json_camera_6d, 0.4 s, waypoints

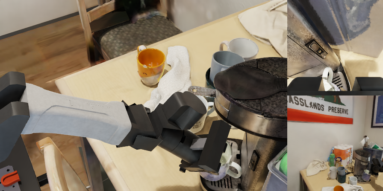R 159 164 800, 81 49 33, -38 86 -34, 12. Camera 805, 0 -67 -74
{"arm": {"position": [0.159, 0.164, 0.800], "rotation": [0.448, -0.156, -0.880, -0.378, 0.859, -0.345], "gripper": 0.012}}

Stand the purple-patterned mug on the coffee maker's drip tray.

{"arm": {"position": [0.165, 0.158, 0.800], "rotation": [0.431, -0.123, -0.894, -0.360, 0.885, -0.295], "gripper": 0.028}}
